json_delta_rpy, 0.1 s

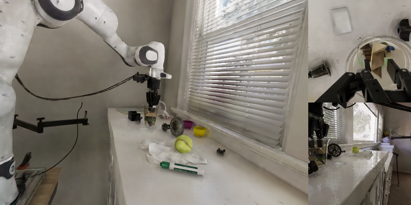R 564 286 90, 0 0 -100, -13 99 0, 33. Camera 310 -578 246, 29 95 -13, 96 -28 9

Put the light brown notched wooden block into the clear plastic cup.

{"arm": {"position": {"x": 0.6, "y": 0.3, "z": 15.3}, "rotation": {"roll": 0.1, "pitch": -0.1, "yaw": 0.0}, "grip": 0.37}}
